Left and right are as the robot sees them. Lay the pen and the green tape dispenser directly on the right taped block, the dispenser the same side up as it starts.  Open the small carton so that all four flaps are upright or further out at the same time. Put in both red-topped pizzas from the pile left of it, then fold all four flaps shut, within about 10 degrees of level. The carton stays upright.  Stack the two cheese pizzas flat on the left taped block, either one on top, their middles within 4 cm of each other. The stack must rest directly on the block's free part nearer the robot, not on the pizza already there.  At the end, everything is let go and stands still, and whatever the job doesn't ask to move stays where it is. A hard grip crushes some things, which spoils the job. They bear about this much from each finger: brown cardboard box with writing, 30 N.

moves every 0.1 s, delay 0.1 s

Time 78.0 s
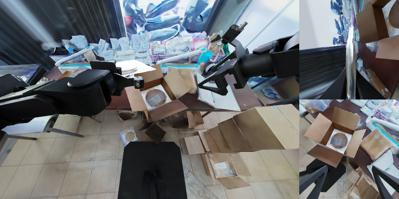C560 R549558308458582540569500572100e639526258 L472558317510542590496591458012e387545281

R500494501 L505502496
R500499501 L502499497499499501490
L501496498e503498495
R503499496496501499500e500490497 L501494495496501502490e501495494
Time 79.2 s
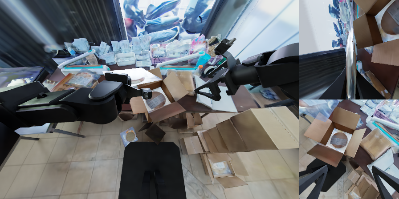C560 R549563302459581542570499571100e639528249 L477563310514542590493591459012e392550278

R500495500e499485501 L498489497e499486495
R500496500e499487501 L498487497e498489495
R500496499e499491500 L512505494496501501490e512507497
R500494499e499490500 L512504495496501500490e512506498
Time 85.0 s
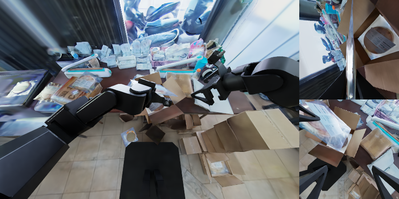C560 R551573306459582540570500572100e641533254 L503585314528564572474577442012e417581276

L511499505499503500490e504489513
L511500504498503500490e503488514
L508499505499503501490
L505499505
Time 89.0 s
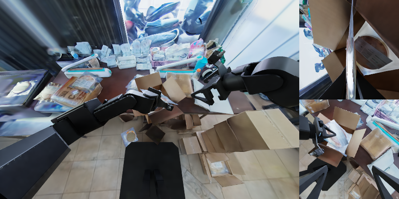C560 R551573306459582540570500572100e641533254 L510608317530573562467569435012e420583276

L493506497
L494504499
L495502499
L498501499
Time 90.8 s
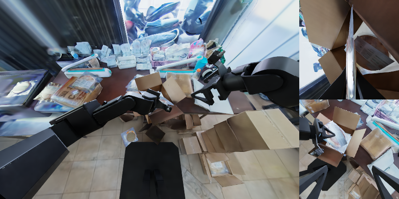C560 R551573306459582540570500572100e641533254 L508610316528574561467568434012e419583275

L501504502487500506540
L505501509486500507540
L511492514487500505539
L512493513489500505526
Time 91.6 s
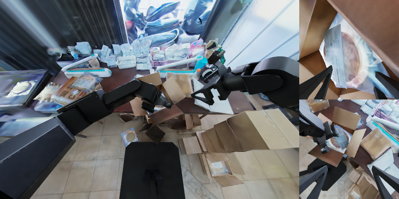C560 R551573306459582540570500572100e641533254 L505620312510597521458523412079e425576286

L501504500486501508500
L507500501493501504500e513482518
L508496505e508485514
L504479505504502500500
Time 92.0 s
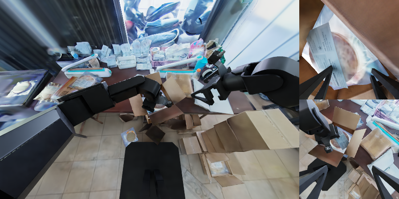C560 R551573306459582540570500572100e641533254 L504623311504600507458508410079e428570292

L505464505506501498500
L507452504508503495500e492467518
L503451504509503495500e488461519
L495453506510504497500
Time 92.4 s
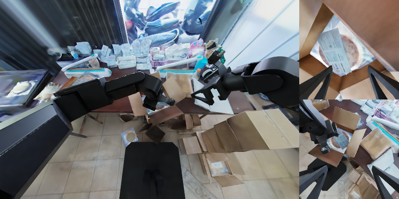C560 R551573306459582540570500572100e641533254 L506613311506599514459515410079e426565295

L496457501508504496500
L494458501508505495500e482463509
L491454508511505494500e478455510
L485454511512506496500
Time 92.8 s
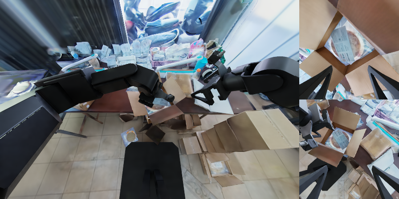C560 R551573306459582540570500572100e641533254 L502597313513596526456529415079e418553298

L487460505510506496500
L494474502506504497500e488474502
L500481504505502498500e496478505
L501489504504502501500
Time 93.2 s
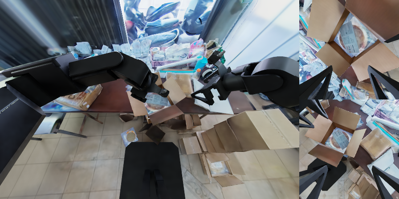C560 R551573306459582540570500572100e641533254 L498589314518593531454536419079e412545298

L502494500
L502494500
L502494500
L502494501
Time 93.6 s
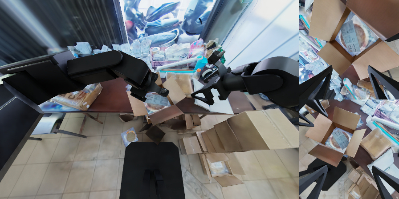C560 R551573306459582540570500572100e641533254 L498588314518593532454537419079e412543299

L502495501
L502497500
L502498499
L502498499
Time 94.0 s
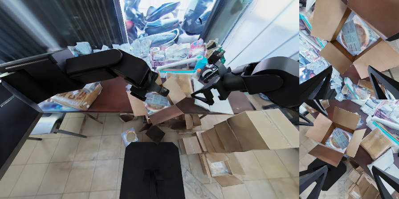C560 R551573306459582540570500572100e640533255 L498587314518593533453538420079e411542298

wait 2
B499505505
B497509511
B496513516
B494516519
B494517520
B493517520
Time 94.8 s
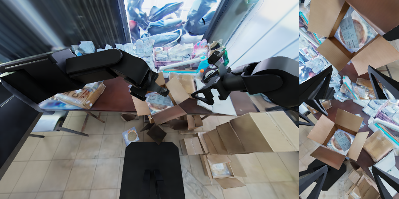C561 R548575305459582541571500571100e638534252 L496589314518593533452538421079e410543300

B493517520
B493517520
B493517520
B493517520
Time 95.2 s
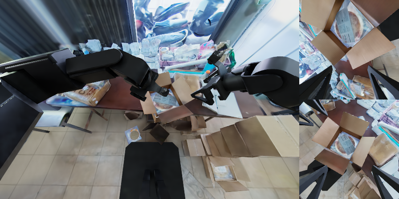C560 R548574305459582540570500571100e638533253 L495588314518593533453538420079e409542299

B493517520
B493517520
B493517520
B493517520
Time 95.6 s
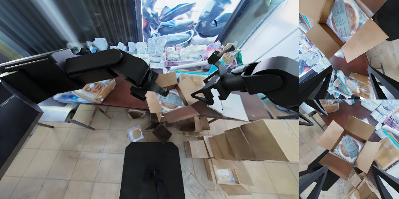C559 R547576306459582540570500571100e637536254 L495590314518593533453538420080e408545299

B493517520
B493517520
B493517520
B493517520
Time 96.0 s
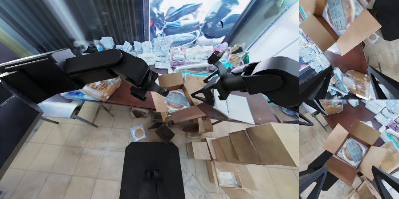C560 R550575305459582540570500571100e639535252 L497589314518593533452538420080e411543299

B493517520
B493517520
B493517520
B493518520
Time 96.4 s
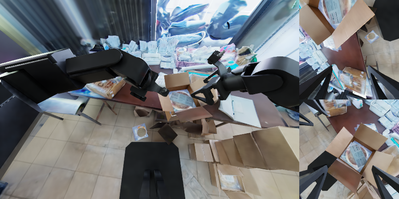C560 R549574307459582540570500571100e639534255 L497588316518593533453538420080e411542301

B493518520
B493518520
B493517520
B493517520
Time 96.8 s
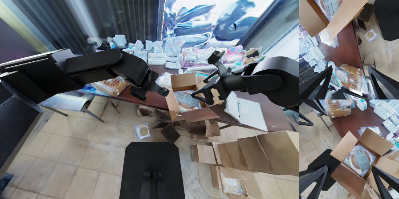C560 R550572300458582540569500572100e640532249 L497586309518593533453538420080e411541293

B493517520
B493517520
B493517519
B493517519
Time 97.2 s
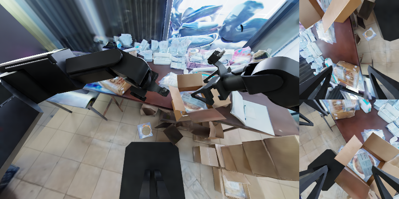C560 R548576308459582540570500572100e639535257 L496590317518593533453538420080e410544301

B493517520
B493518520
B493518520
B493518520
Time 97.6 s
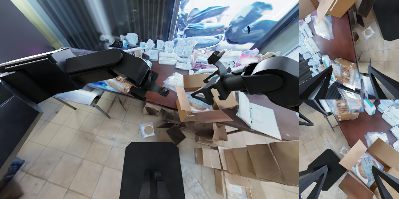C559 R550572310458582540569500572100e641532259 L498586319517593533454538420080e412540303

B493518520
B493517520
B493517520
B493517520
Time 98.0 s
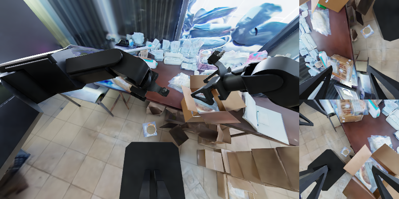C560 R548576306458582540569500572100e638535254 L495589314518593533453538420080e409544298

B494517520
B494517520
B494518520
B493518520
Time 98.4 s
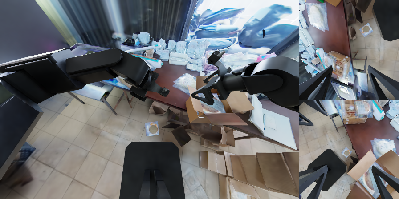C560 R550574308458582539568500573100e641534258 L497588315517593534455538419080e412542298

B493518519
B493518520
B493517520
B493517520
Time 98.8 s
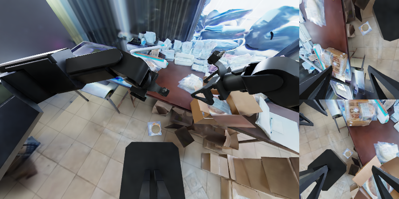C561 R548576304459582540570500571100e638535251 L496590312518593533453538420080e409544298

B493517520
B493517520
B494518520
B494518520
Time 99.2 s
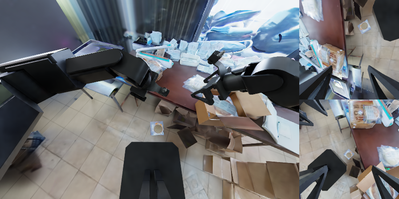C560 R549573306459582540570500571100e639533254 L496587314518593533453538420080e410541299

B494518520
B495513514
B496509508
B498505504
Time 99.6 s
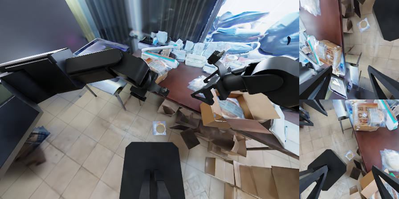C560 R548573305459582540570500571100e639533253 L495587314518593533453538420080e410541300

hold
hold
hold
hold
R495512499501504500460 L493508500500492497460
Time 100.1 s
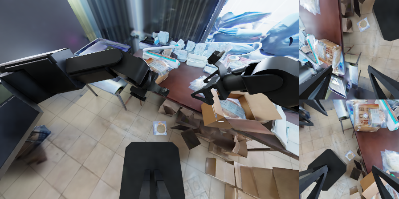C560 R552575305459582540570500572100e642537254 L500589313518593533453538420080e413545297

R491525499501508501460 L486517499501485493460
R482535490498506502460 L479527493499483492460e475517477
R482533490499506502460 L475529492498482493460e475513476
R481531490500506502460 L476525495500483495472
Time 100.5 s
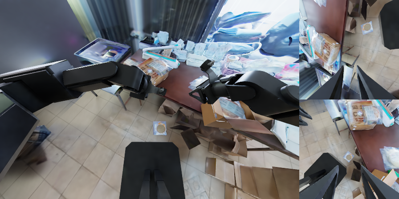C560 R550585307464580548579498562041e639544257 L496595314520590539475544414020e408550292

R483533490500507501467 L480526492499483493490
R482534490499507502486e480540504 L479529490498483492500
R484534493499507502500e480540500 L478525494500482492500
R488537496498509501500 L477524496500481493500e485515474
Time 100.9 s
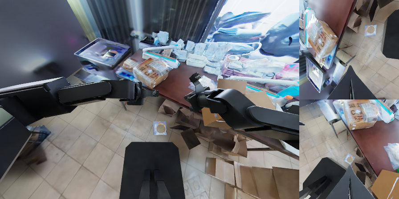C560 R543598304468578554586500551000e630560260 L488605314518586547505547412000e401558282

R490536498500509500500 L479525494499482493500e487515475
R489537496500509500500 L479525494500483494500
R491538495499509500500 L479530491499482494500
R491537496499508500500 L479529494499482494500
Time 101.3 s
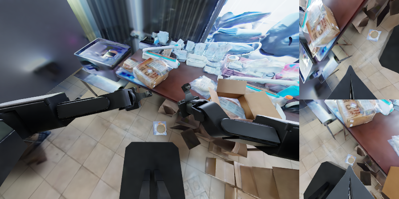C560 R539611304475576559592500538000e622574259 L482614312517583552533546417000e398565273

R494537497500509500500 L479528496499482494500
R495538497498507500500e483526484 L478529498500481495500
R495539495496505499500e485522483 L479532496499481494500
R500536500497506500500 L481536494497483494500
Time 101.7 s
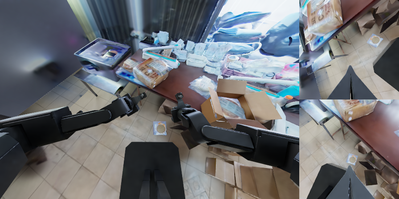C560 R536624302479577560595502531000e615583255 L478622311514581556554541427000e397572265

R500535501497505500500 L483539493496485495500
R502536499496506499500 L486540493496485495500
R501537498496506500500 L490541492495486493500
R501537498496505500500 L496542490494487492500
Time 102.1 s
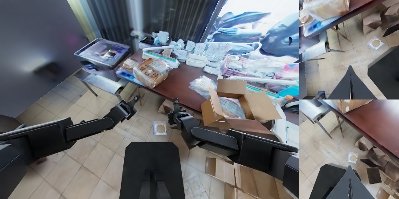C560 R535638302482579559597504524000e611589250 L471635310510582557572534439000e397578257

R504537498496505499500 L495542490495486494500
R504536499496506499500 L496542490495486494500e516524475
R503537498496506500500 L498543488494486493500e517524474
R502537498496505500500 L496543488494485493500
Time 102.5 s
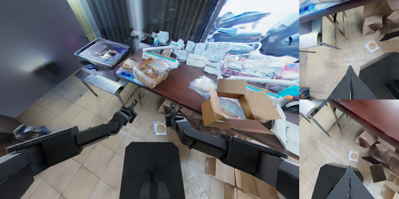C560 R534651301485581556598506518000e606594246 L470649308509583555585522452000e401586249

R504538497495506499500 L495542489495486494500
R504537498496506499500e483512486 L495541489495486493500
R503537498496505500500e483512486 L495542487494486493500
R505538496496506499500 L494543487494486494500
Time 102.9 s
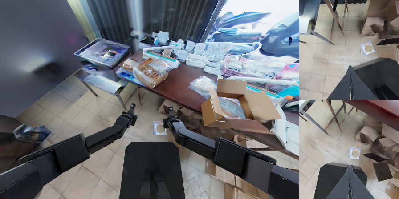C560 R533667299486584553599508512000e599599242 L469665305509585552595508469000e408594242

R507538498496506499500 L494542487495486494500
R504535498496505499500 L495540487495486494500
R505530497496505499500 L495536486494488495500
R504524496496504500500 L496529488495491496500
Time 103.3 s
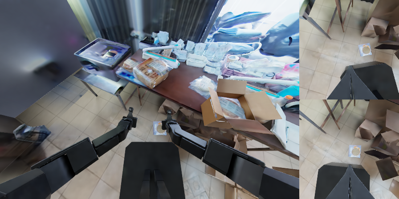C560 R533680299489586550599509506000e593603240 L468678303509586550599498485000e414599237

R505514498498503499500 L496518491497494498500
R505512499498503499500 L497516490497495499500
R502512499 L500517489497494497500
R502512499 L501518489496494497500
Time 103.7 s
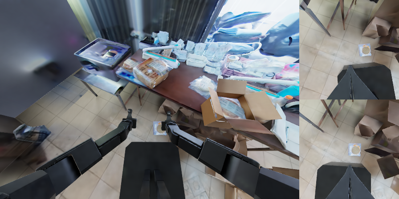C560 R533685298491587549600508504000e590604239 L467683303508586550600495492000e416600236

R502510499498502500500 L500516488496495498500
R503508499 L499513490497496498500
R502507501 L499513490497496498500
R502507501499502500500 L500514489497496498500e509505489
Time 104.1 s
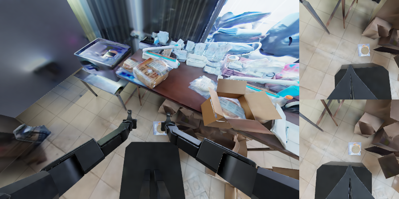C560 R533688298491587548600509503000e588605239 L467687302508587549600493496000e419602235

R502507501 L501513489497496498500e510505489
R502504502 L501510489498497499500
R502501502 L500507491
R502499503 L500505493
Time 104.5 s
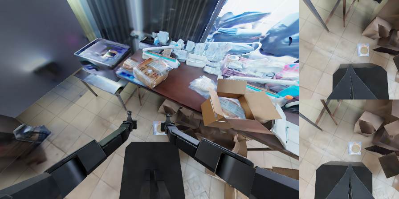C560 R533691297492588547600508502000e587605239 L467689301509587549600491499000e420603233

R502499503 L500505492
R502499503 L501505492
R502499503 L501505493
R501499503 L501504494
R500498502 L501501497
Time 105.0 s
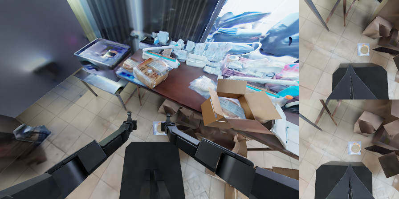C560 R534691297492588547600508501000e587605239 L467690299509588547600491500000e421603233

R500498501
R499498501
R499498501
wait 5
R500513503498501500500 L499513502498500500500
R501527506497500500500 L499527505496500499500
R506536509496500498500 L495536509495499500500
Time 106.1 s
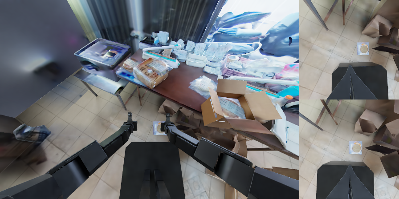C560 R531695298489589545599511502000e584605242 L468697296511589544599489498000e424604234

R514537510495501496500 L491532519496499500500
R517538509495501495500 L490530522496499500500
R515538508495501496500 L489532518496499501500
R514537506494501496500 L490534513495499501500
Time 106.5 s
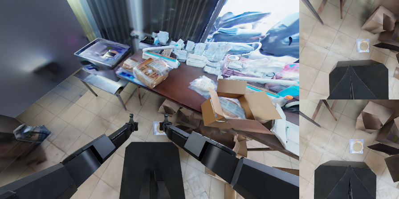C560 R531709301488591540599512502000e573606250 L468710301514591540599486498000e433605244

R516538506494501495500 L489534513495498502500
R520526505494501494500 L486521513495498503500
R516521504497501497500e458490533 L491516513e528495537
R516519499496502495500e469497523 L489513509497499503500
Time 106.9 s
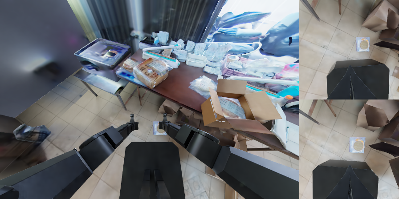C560 R532717304489593536599513499000e561604260 L467719302514593535599485499000e443604256

R515516495498498494500 L491513507
R515515497500499497500 L492508510e504506511
R511512500499498499500e497507506 L489506512498499503500e497507507
R513513498496500496500 L501502518502505500500
